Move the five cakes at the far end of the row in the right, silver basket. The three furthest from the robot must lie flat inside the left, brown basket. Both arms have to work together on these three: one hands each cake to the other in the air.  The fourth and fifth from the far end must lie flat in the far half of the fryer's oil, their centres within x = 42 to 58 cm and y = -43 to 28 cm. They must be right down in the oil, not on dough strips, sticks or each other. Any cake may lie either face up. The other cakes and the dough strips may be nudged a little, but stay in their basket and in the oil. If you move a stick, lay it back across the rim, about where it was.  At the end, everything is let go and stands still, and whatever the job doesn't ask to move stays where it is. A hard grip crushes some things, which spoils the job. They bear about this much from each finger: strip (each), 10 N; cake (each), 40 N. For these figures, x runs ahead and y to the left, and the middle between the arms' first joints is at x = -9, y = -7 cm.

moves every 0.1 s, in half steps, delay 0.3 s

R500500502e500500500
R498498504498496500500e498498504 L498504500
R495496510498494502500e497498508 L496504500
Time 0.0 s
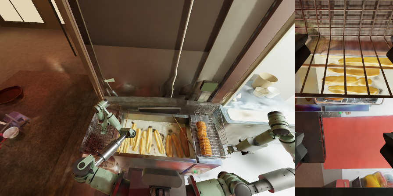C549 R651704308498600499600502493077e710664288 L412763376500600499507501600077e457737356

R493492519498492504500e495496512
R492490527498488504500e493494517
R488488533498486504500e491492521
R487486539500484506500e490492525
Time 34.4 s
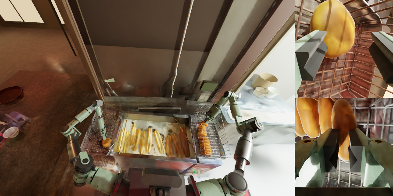C549 R654757398475593475503527596011e675687343 L407772359522571433522429433047e352712349

R502474500 L500472500
R500474500502502504500 L500474502
R500474500 L500474502
R502474498502502504500 L500472500
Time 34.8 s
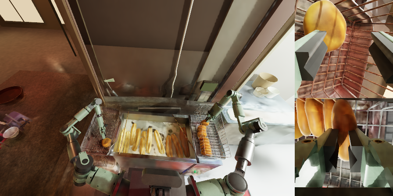C549 R654751398472593477503525597011e677684342 L407766359522571433523429433047e352709349

R502474500 L500472500
R504474500502500504500 L500472500
R500474500502500504500 L500472500
R500476500502502504500 L500474500
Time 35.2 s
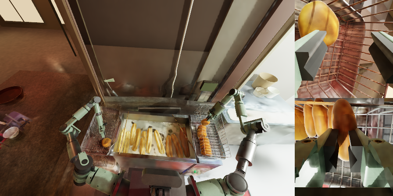C549 R654746398470593479504524597011e678682341 L407760359522571433523429433047e352707349

R500474500 L500476500
R502472498502502504500 L500476500
R502472498 L500476500
R502476500502502504500 L500480502
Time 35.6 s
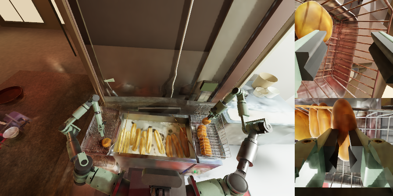C549 R654741397467592480504523597011e679680340 L407755359522571433523429433047e352705350

R500484500 L500490502
R502490500
R500490500
R500490500502500502500
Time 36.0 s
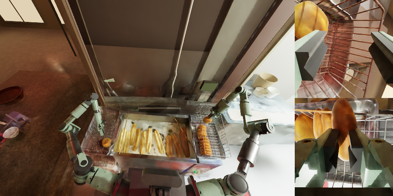C549 R655735397465592482504521598011e680678339 L407750359522571433522429433047e352703350

R500492500
R500494500
R500494500
R502494500
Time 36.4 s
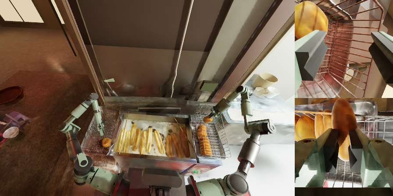C549 R655733397464592483504520598011e680677339 L407750359522571433522429433047e352703350

R500496500
R500496500
R500494500500500502500
R500494500
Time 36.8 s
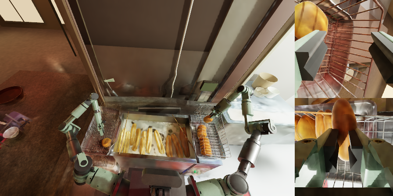C549 R655732397464592483505520598011e680676339 L407750359522571433522429433047e352703350

R500496500
R498496500
R500494500
R500494500500500502500
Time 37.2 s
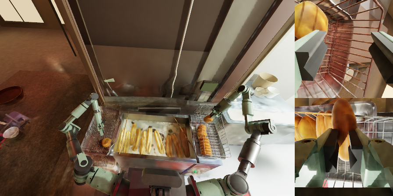C549 R655731397463591483505520598011e680676339 L407750359522571433522429433047e352703350

R500496500
R500498500
hold
hold
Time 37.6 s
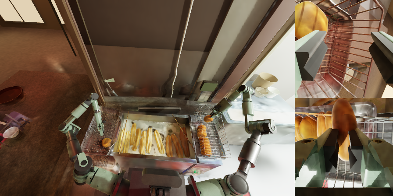C549 R655730397462591483504520598011e679676339 L407750359522571433522429433047e352703350

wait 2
R485502511502502500500e500504502
R437506541508502501500e481508515
R373512576514500505500e454514535
R307514596517500511500e428520551
R248506597517502519500e408526559
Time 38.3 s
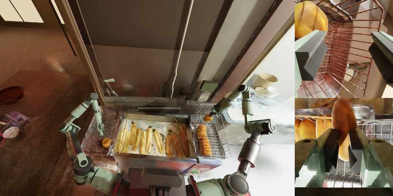C549 R652730399462591485505518598010e677676340 L407750359522571433522429433047e352703350

R201494578514504527500e394530558
R171480546508504533500e382532553
R162462509503504540500e377534545
R171448470495502542500e380536535
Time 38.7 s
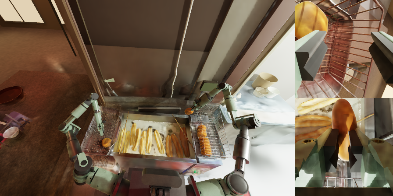C549 R598731421449586499508506599010e659681351 L407750359522571433522429433047e352703350

R207440441489502541500e385532524
R260440429487502535500e405526513
R325450437486500527500e424518508
R399468457491498517500e452510504
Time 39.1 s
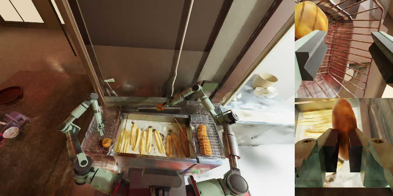C549 R528720417426567499509512599010e636688359 L407750359522571433522429433047e352703350

R465488483496498506500e482504501
R494498498
hold
hold
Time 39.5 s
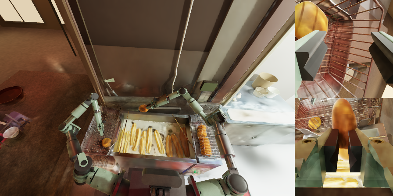C549 R504713408418556494507520598010e624691361 L407750359522571433522429433047e352703350

hold
L521500516506498494500e506504506
L581492564522498478500e530512524
L653472619541498459500e562520548
L710436653554496444500e587524562
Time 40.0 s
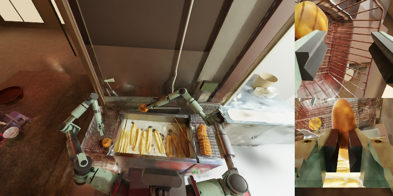C549 R504713409417556494507520598010e624691361 L409750360524571434522430432047e355704352

L734394659555494434500e603524563
L733358647551494430500e613522560
L705348619541492435500e610516550
L653368585528494448500e589510534
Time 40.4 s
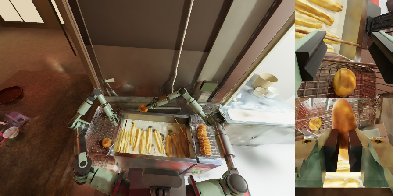C549 R504713409417556494507520598010e624691361 L444740386550576459504451413047e366707360

L590414548518496469500e558504520
L533466516507498489500e523502506
L504496502
hold
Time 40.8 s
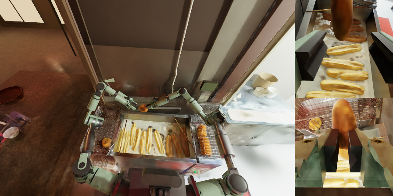C549 R504713409417556494507520598010e624691361 L484710410582554482493479403047e386710370

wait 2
L508508499
L516514499
L516516497
L510510497
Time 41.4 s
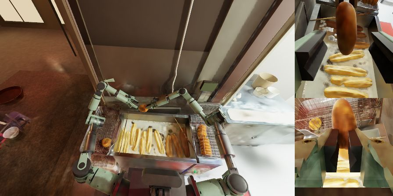C549 R504713409417556494507520598010e624691361 L485710410583554483493480402047e388711370

L510508497
L514510497
L512510497
L510508497
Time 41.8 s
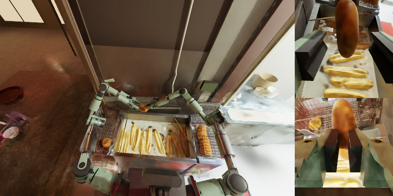C549 R504713409417556494507520598010e624691361 L487712410583554483493480402047e389713370

L510506499
L510506499
L508506497
L508506497
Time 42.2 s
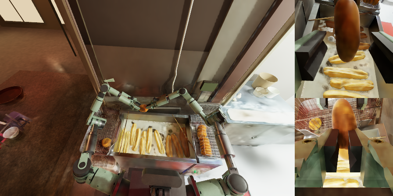C549 R504713409417556494507520598010e624691361 L490714409583554483493480402047e390714370

L508506499
L508504499
L506504498
L506504498
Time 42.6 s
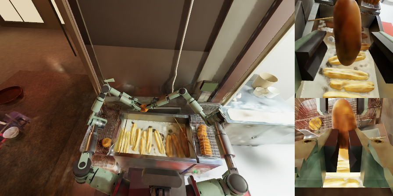C549 R504713409417556494507520598010e624691361 L492715409583554483493480402047e391715370

L506504500
L504504500
hold
L502502500
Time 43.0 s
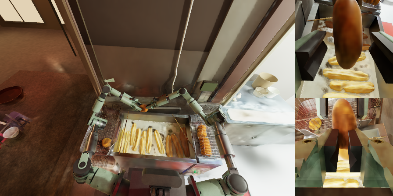C549 R504713409417556494507520598010e624691361 L493716409583554483493480402047e391715370

L504502500
L504502498
L504504498
L504504500
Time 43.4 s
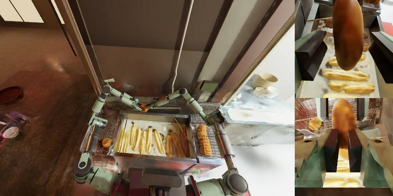C549 R504713409417556494507520598010e624691361 L493716409583554483493480402047e392716370

L504502500
L504502500
L504504500
L504502498
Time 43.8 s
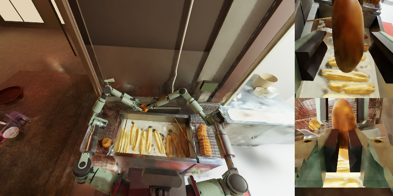C549 R504713409417556494507520598010e624691361 L494717408583554483493480402047e392716370

L502500498500500500495
L502500500500500500495
L502500500500500500490
L500500500500500500492
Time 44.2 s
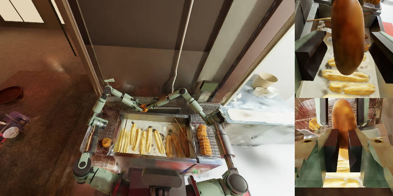C549 R504713409417556494507520598010e624691361 L495717408583554483493480402046e392717370

L500500500500500500490
L500500500500500500493
L500500500500500500490
L500500500500500500493
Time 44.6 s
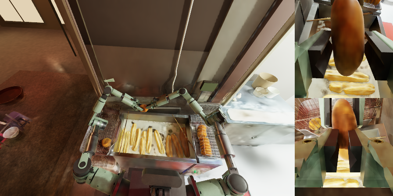C549 R504713408417556494507520598010e624691361 L495717408582554483493480402032e392717370

L500500500500500500490
L500500500498500500495
L500500500498500500495
L500498500500500500495
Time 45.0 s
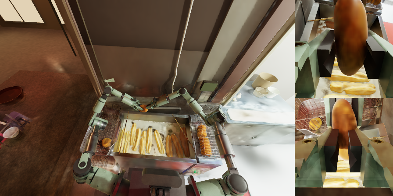C549 R504713408417556494507520598010e624691361 L495717409583554483493480402025e392717370

L500500500500500500505
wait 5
R502500500500500498515
R500500500500500500514
R506494500500500500530
